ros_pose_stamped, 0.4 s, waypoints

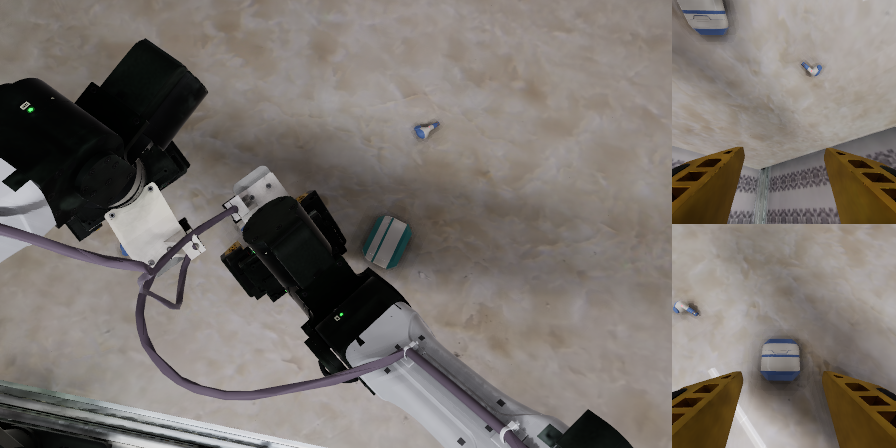R 300 82 47, 44 51 -74, 76 -65 0, 69. L 303 224 146, 21 27 -94, -75 66 2, 68. Camera 154 -24 769, 23 4 -97, 19 -98 0
right_pose: {position: {x: 0.2999, y: 0.0817, z: 0.0471}, orientation: {x: -0.849, y: -0.388, z: -0.327, w: 0.149}}
right_gripper: {position: 0.0690}
left_pose: {position: {x: 0.3034, y: 0.2243, z: 0.1465}, orientation: {x: -0.407, y: 0.897, z: 0.079, w: 0.154}}
left_gripper: {position: 0.0681}

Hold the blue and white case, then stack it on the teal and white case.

right_pose: {position: {x: 0.3081, y: 0.0942, z: 0.0147}, orientation: {x: -0.846, y: -0.383, z: -0.338, w: 0.152}}
right_gripper: {position: 0.0685}
left_pose: {position: {x: 0.3033, y: 0.2244, z: 0.1464}, orientation: {x: -0.407, y: 0.897, z: 0.079, w: 0.154}}
left_gripper: {position: 0.0695}
